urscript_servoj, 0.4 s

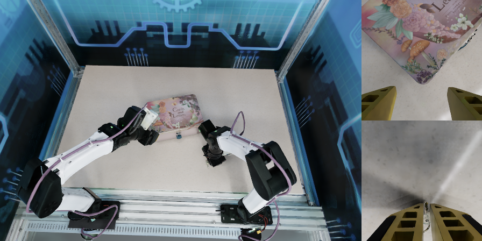R joints 30 95 50 -45 0 93, 223 -174 12, 0 1 -100, -89 -45 -1, 6. L joints -34 81 54 -27 -1 0, 303 101 127, 49 -31 -81, -56 -83 -1, 57. Camera -121 -44 965, 50 1 -87, 3 -100 0
servoj([0.5188, 1.6521, 0.8693, -0.7795, -0.0072, 1.6242]) # right
rq_move(239) # right
servoj([-0.5916, 1.4070, 0.9388, -0.4673, -0.0117, -0.0069]) # left
rq_move(99) # left

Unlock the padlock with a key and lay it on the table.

servoj([0.5138, 1.5742, 0.8738, -0.8684, -0.0031, 1.6199]) # right
rq_move(255) # right
servoj([-0.5782, 1.4116, 0.9652, -0.5158, 0.0052, -0.0024]) # left
rq_move(158) # left
